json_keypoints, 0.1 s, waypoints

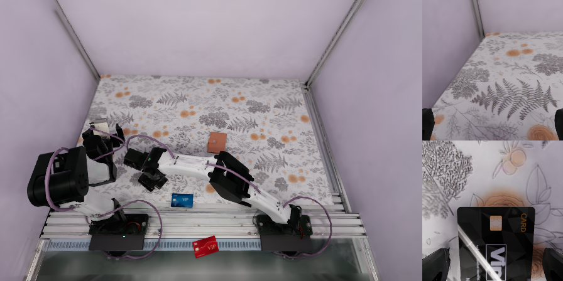R 183 201 14, 15 20 -97, 82 -57 0, 72. L 356 409 114, 93 31 -22, 28 -95 -13, 93. Camera -110 4 850, 49 -4 -87, 0 -100 4
{"right": {"points": [165.8, 177.2, 130.4, 145.6, 227.7, 14.0, 221.0, 175.2, 14.4]}, "left": {"points": [245.4, 371.8, 140.7, 372.5, 354.8, 106.5, 340.4, 462.3, 121.4]}}

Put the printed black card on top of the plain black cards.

{"right": {"points": [166.9, 178.8, 127.9, 148.7, 223.8, 10.6, 217.0, 177.2, 11.3]}, "left": {"points": [245.5, 371.7, 140.5, 372.6, 355.2, 106.4, 340.2, 462.6, 121.2]}}
